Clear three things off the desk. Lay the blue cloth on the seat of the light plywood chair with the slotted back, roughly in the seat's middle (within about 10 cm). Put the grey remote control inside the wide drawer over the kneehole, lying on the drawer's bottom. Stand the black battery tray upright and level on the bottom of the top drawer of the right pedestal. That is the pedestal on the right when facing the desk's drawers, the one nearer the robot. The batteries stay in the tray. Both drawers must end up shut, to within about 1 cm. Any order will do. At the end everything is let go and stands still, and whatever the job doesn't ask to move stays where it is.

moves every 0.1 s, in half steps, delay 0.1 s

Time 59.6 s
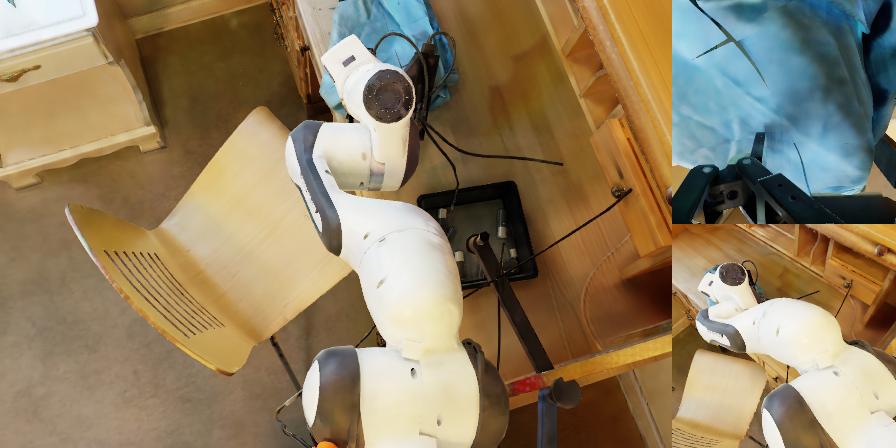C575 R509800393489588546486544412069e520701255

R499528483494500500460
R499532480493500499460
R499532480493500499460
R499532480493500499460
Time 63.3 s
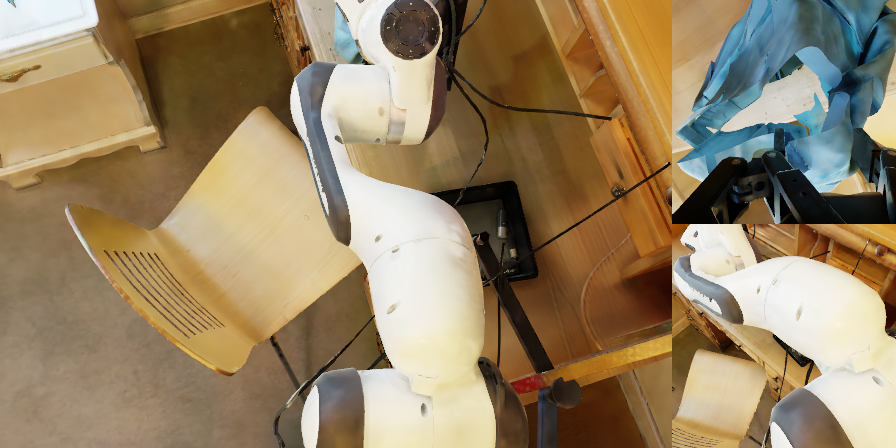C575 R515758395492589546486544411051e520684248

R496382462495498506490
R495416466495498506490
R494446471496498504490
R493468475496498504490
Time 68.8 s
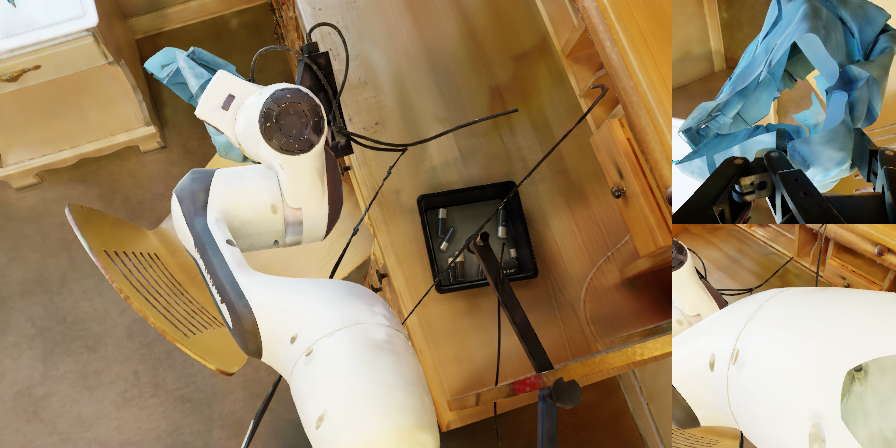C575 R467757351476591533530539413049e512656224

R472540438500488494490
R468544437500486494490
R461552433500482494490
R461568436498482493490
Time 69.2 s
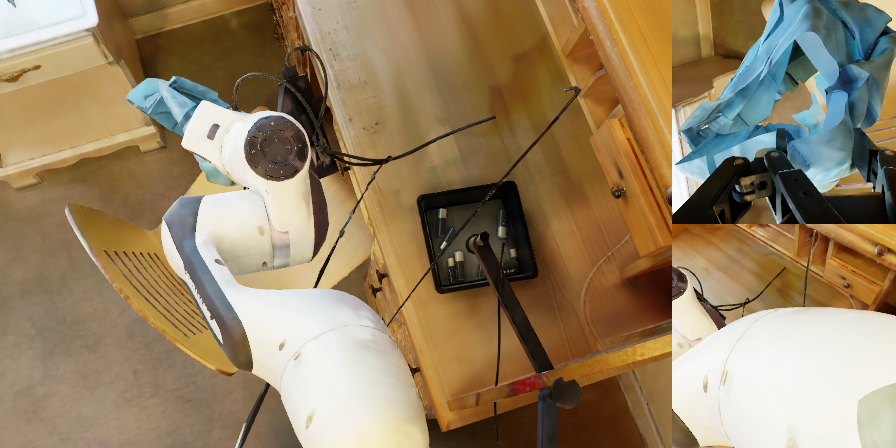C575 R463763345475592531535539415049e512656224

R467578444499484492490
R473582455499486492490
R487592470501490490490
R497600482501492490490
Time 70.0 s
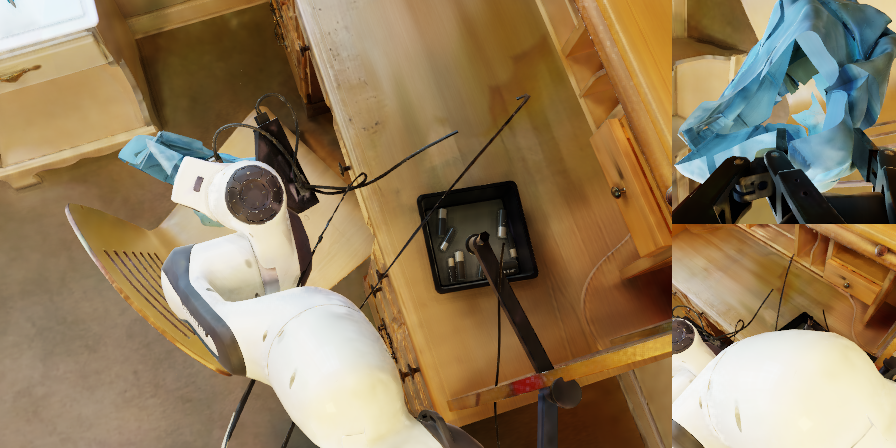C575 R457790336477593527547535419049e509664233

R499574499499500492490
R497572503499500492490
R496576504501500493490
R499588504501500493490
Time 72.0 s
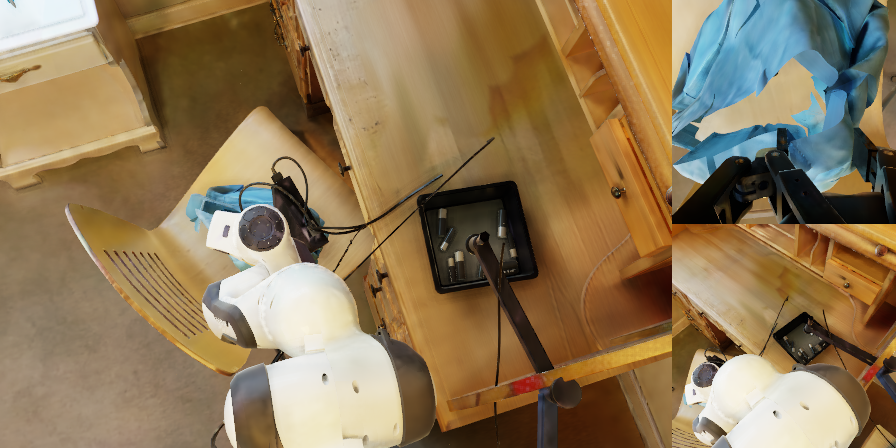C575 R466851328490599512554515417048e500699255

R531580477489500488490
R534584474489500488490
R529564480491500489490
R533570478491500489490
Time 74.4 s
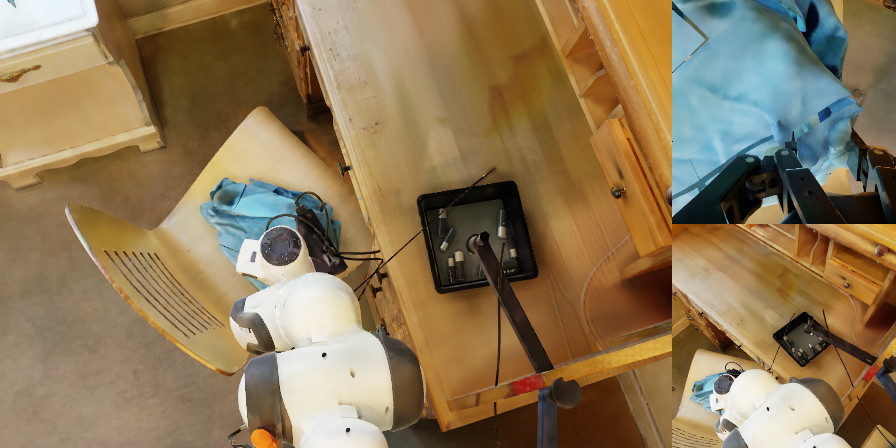C575 R478882319499600500555501416038e500723259

R501502496
hold
hold
hold
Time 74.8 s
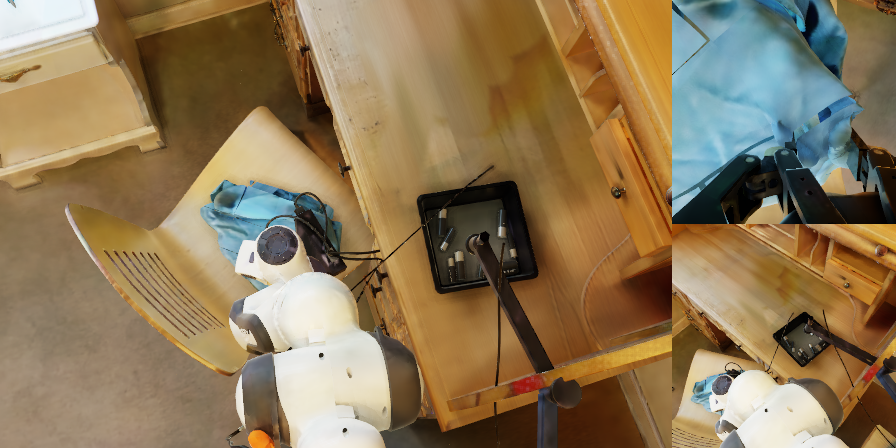C575 R478882318500600499555499416038e500723259

hold
hold
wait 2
R500498500501500501540
R500498500501500501540
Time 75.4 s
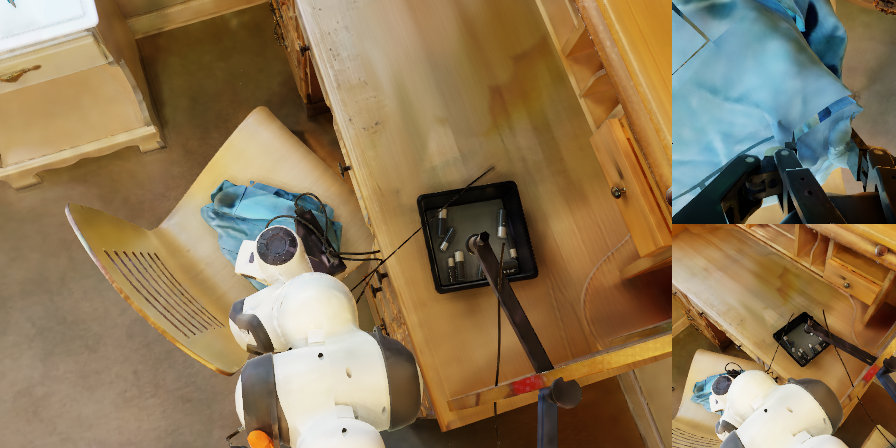C575 R478882318500600499554499416038e499723259

R500498500501500501540
R500496500501500501540
R500494500501500501534
R500492500501500501525
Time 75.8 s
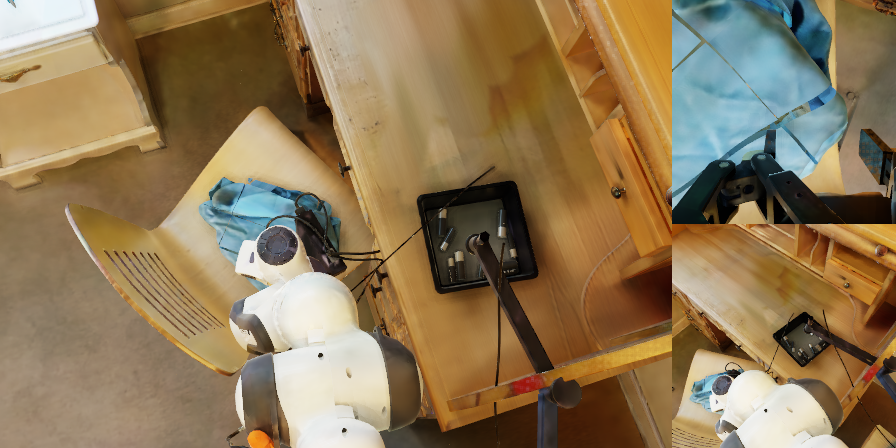C575 R478882318500600499554499416071e499723259

R500476497501500501517
R501458496501500501508
R506424490
R513394482501502499500
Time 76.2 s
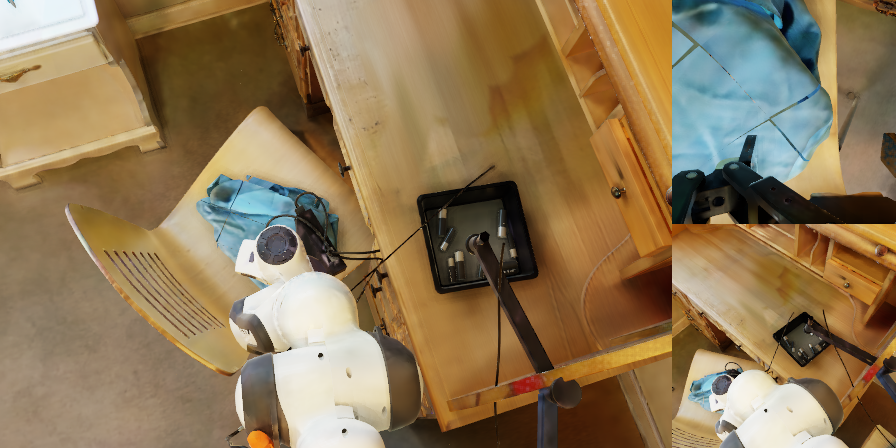C575 R478880319501600500554499416088e499720258

R527366470505504491500
R540350458509508484500
R558354434513512477480
R570366412515514471480
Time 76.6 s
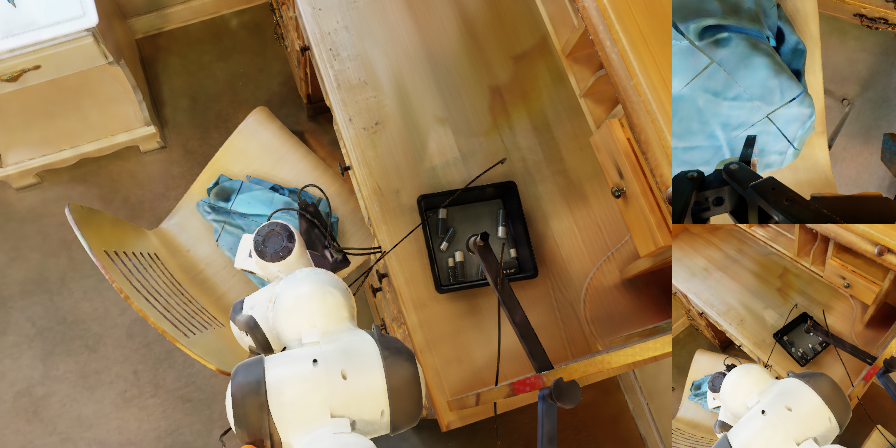C575 R484864318508600504552499414086e495706255

R572396398514514472482
R567424394514514475492
R565444397513512479500
R548462419511510488500
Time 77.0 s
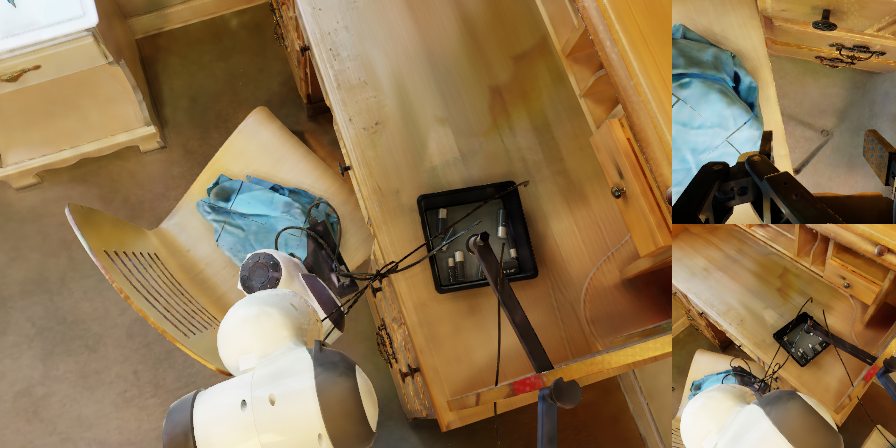C575 R495853306524597510546498411068e482693248

R548468425511510488500
R552468426511510488500
R561466423512510484500
R546472436511508488500
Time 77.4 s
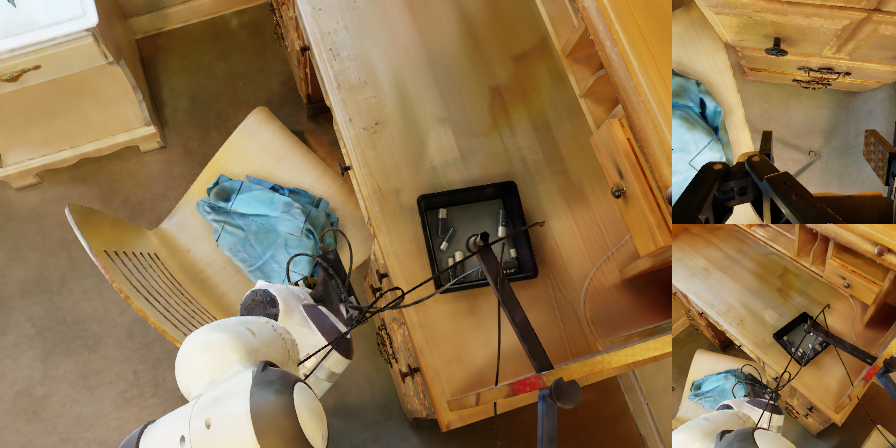C575 R503850296533594513541498409068e470691241

R546476434512508487500
R551480433512508487500
R564482428513510482500
R553486440512510487500
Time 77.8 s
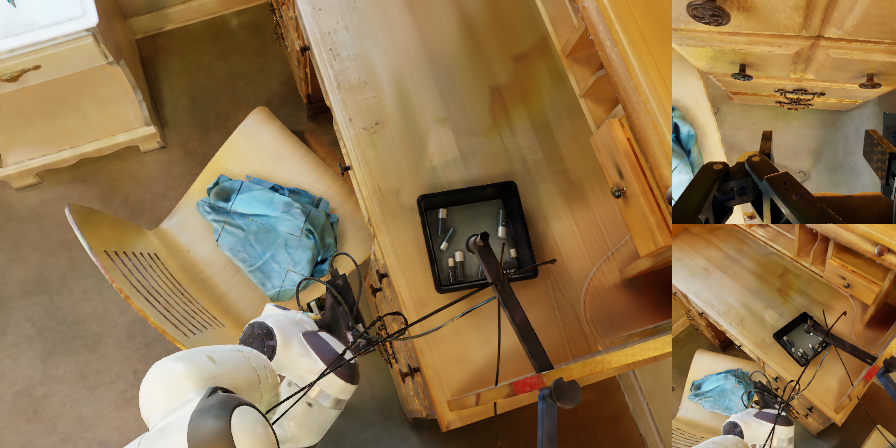C575 R511847287541590516538499408068e460692234

R556486443513510485500
R560486441513510485500
R571482438515510484500
R555486453512506487500
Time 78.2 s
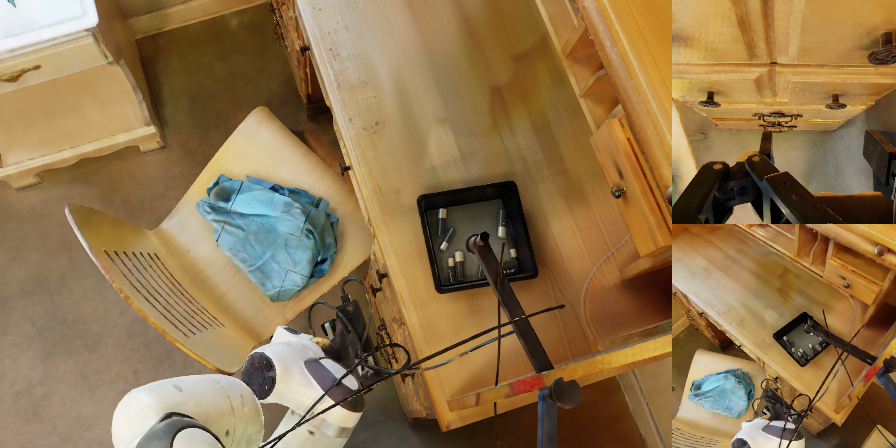C575 R518845278549585517533500406068e451697228

R560490462512504489500
R561494471509504492500
R565496475508504494500
R550496483508504497500
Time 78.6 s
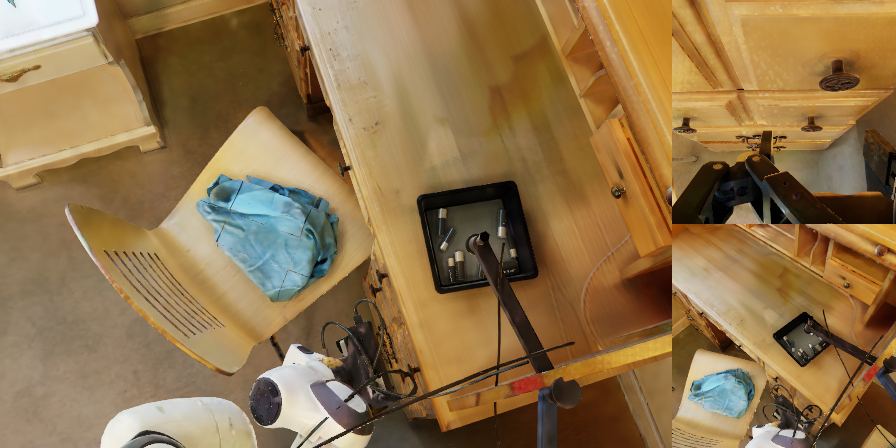C575 R526845272554582519532501405068e445703224

R545498494507502498500
R538500502506502500500
R536500505
R534502506
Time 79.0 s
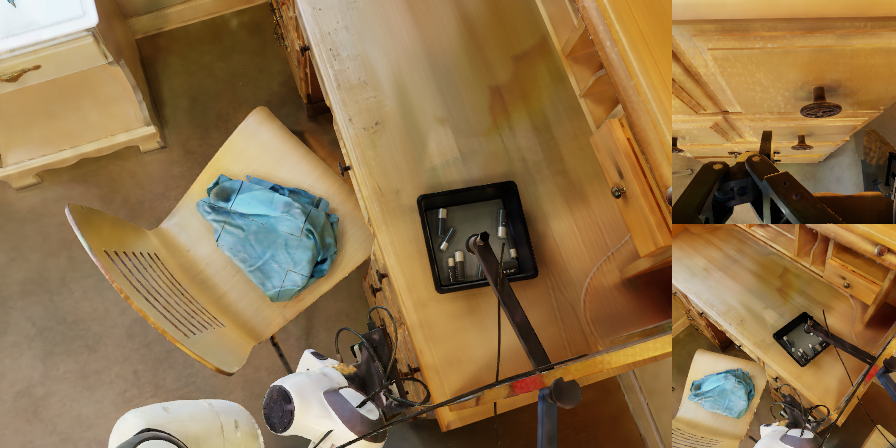C575 R532845271556581520532501405068e445708225

R527502505
R525504508
R523504510
R523504510
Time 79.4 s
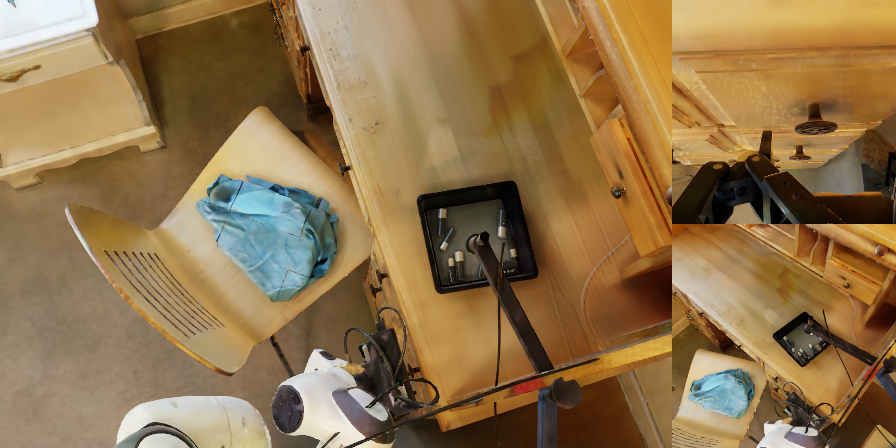C575 R535845271556580520530502405068e446709227

R525504511
R520504510
R516502509
R512502508
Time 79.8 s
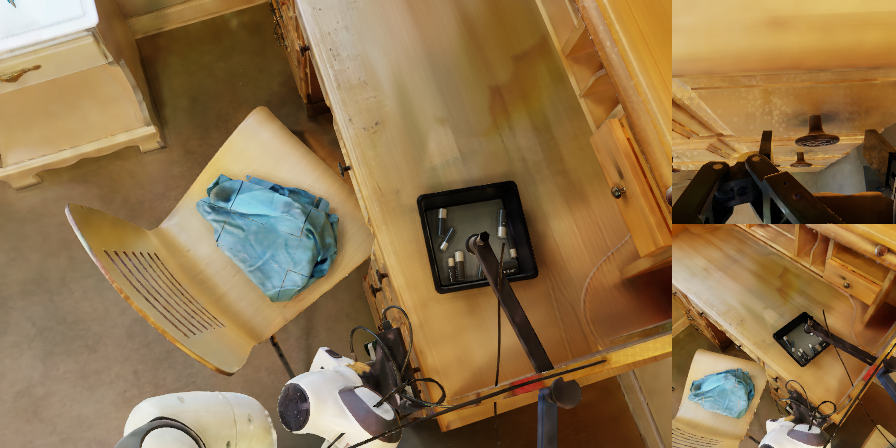C575 R537846272556580520530502405068e446711228

R509500505
R509500505
R507500504
R507500504
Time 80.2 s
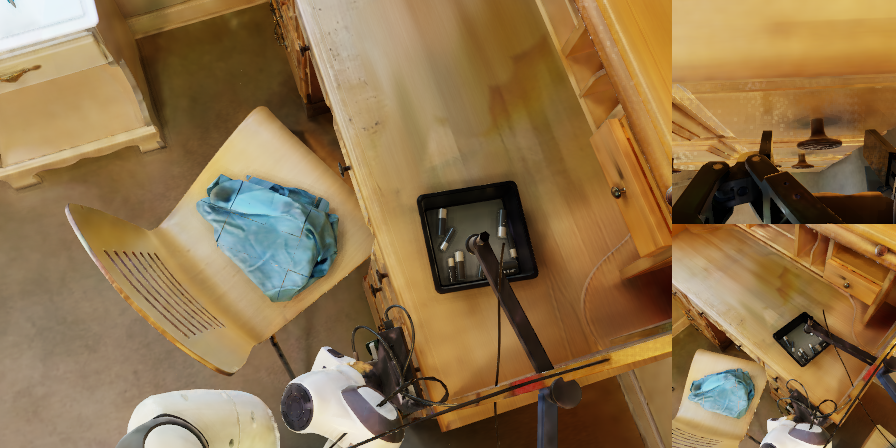C575 R538846273555581520531503405068e447711229

hold
hold
R496500499
R494502498
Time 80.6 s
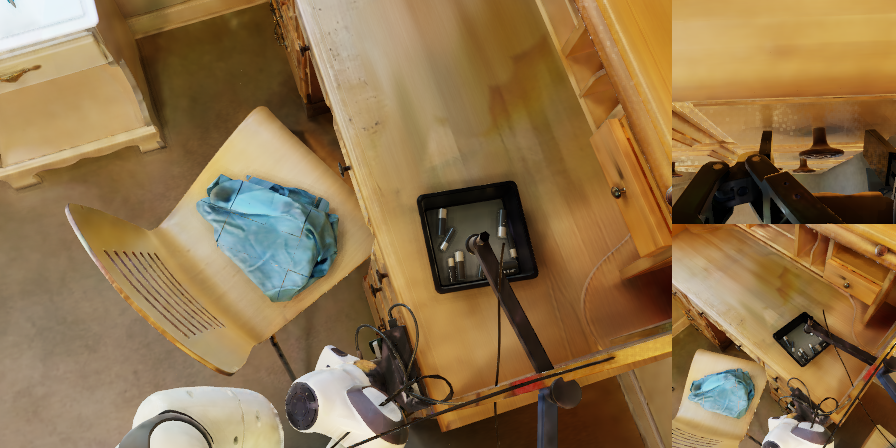C575 R538846273555581521531503405068e448711230

R496502496
R496502496
R496502496
R497500497
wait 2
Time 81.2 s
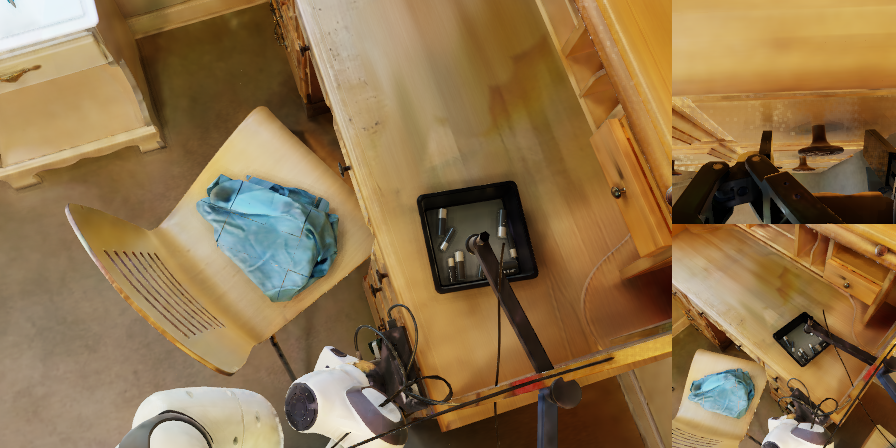C575 R538846273555581521531503405068e448712230

hold
R496498499
R496498499
R493498496
R491498495500504500500
R494498495500504500460
R497498495500504500460
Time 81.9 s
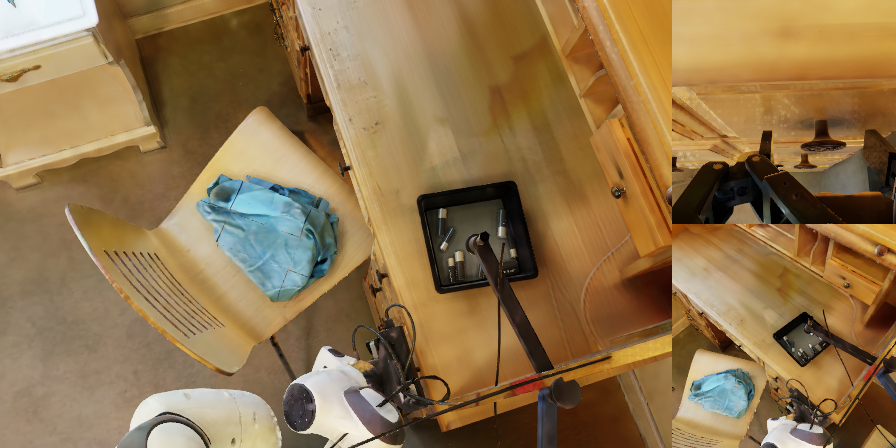C575 R537846273555581521531504405066e447712229

R498498493500504500460
R500496494500504500460
R500496494500504500460
R500496494500504500462
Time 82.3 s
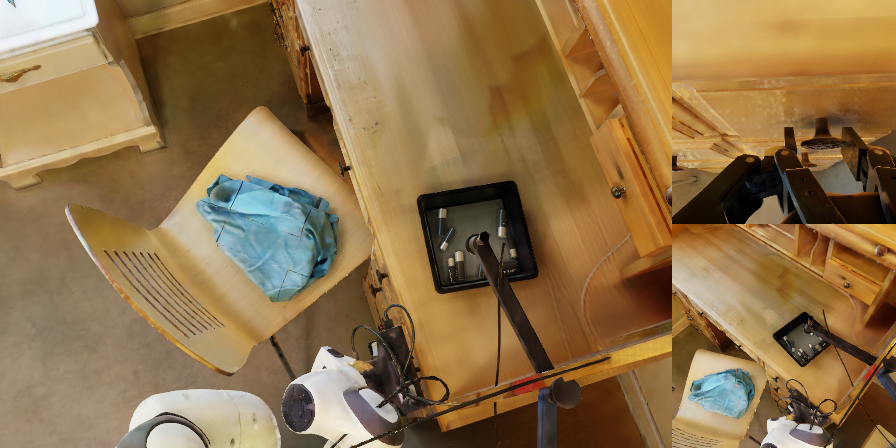C575 R537846273555581521531503405033e447712229

R499496499500504500467
R499496499500504500467
R499496499500504500467
R499496499
R499496499
R499496499
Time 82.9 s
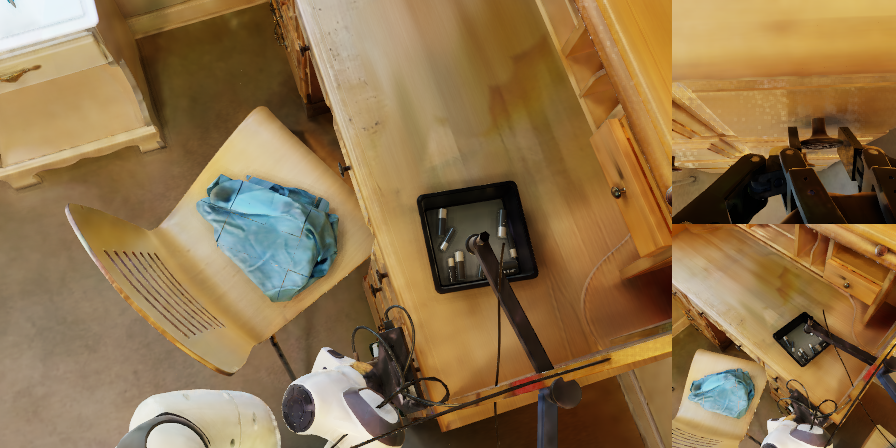C575 R537846273555581521531503405033e447711229

R499496499
R484496494
R471496490
R444496482503500505490
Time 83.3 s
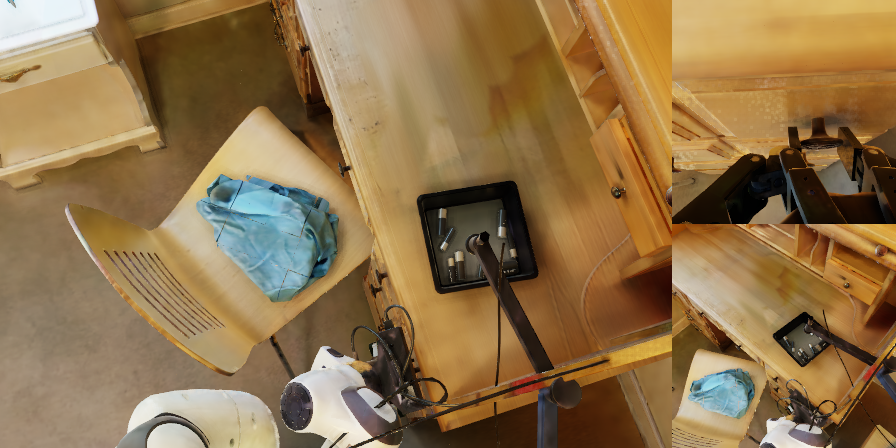C575 R536846272556581520529503404033e446710228

R421496475505498510490
R409496473506498511490
R399496469506498514490
R395498468508496515490
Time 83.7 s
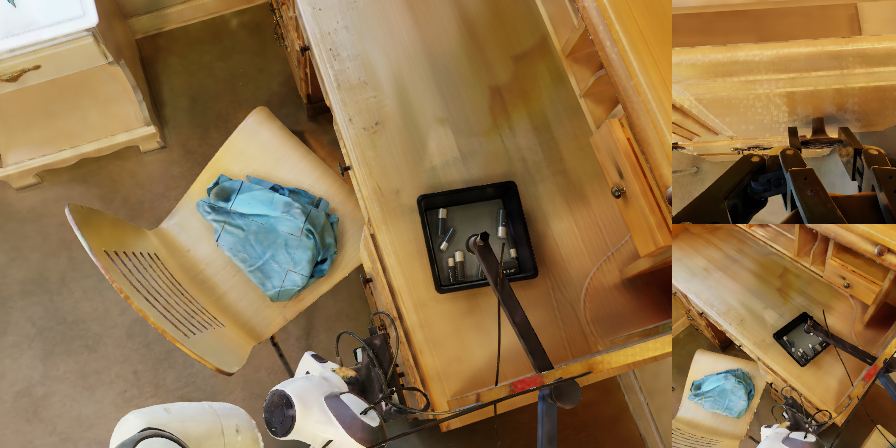C575 R526846269553582521529505404033e443707223

R392498468509496516490
R419498476508498512490
R419498476506496514490
R416498477506496514490
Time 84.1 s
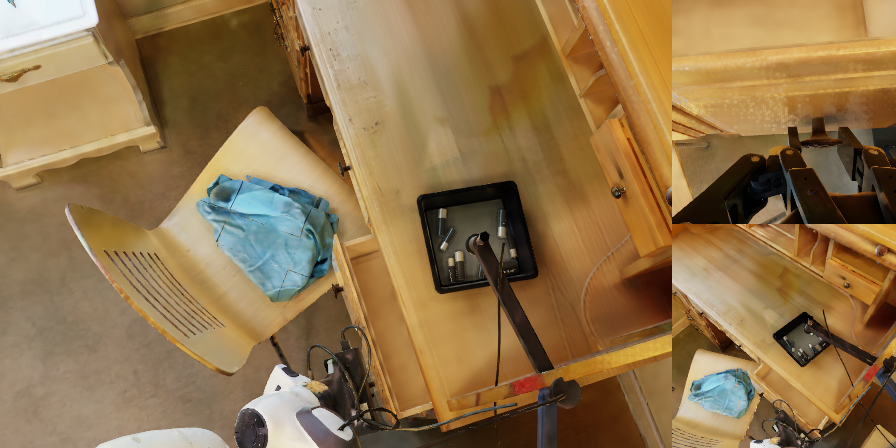C575 R514846265549584523529509405033e440703216

R408498474508496515490
R425498479506498514490
R418498478508496515490
R414498477508496515490
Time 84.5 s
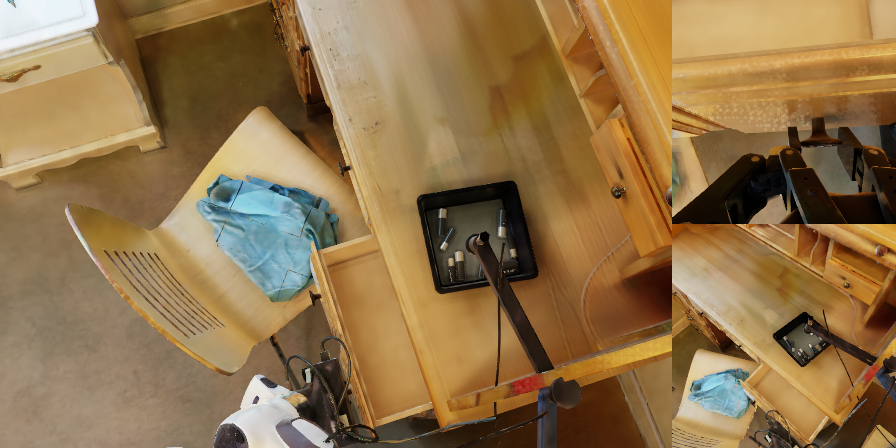C575 R503846262544586525529513405033e438699209

R405498475509496516490
R421498481508496512490
R417498479509496514490
R415498478508496515490
